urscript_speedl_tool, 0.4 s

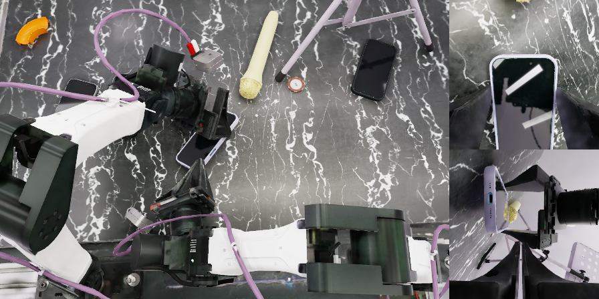R -63 719 204, -16 34 92, -41 -88 25, 2. L -30 762 312, 66 72 23, 70 -48 -53, 75. Camera 798, -1 95 32, 100 1 0

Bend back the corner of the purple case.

speedl(in_tool([0.005, -0.006, 0.007, 0.00, 0.00, 0.00]), a=5) # right
rq_move(247) # right
speedl(in_tool([0.000, -0.001, -0.001, 0.00, 0.00, 0.00]), a=5) # left
rq_move(157) # left
